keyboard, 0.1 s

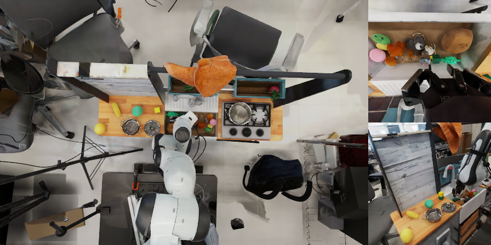R -6 1139 93, -2 95 31, -100 -2 2, 56. Camera 1123, 1 100 5, 100 -1 0

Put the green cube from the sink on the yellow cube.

> f1
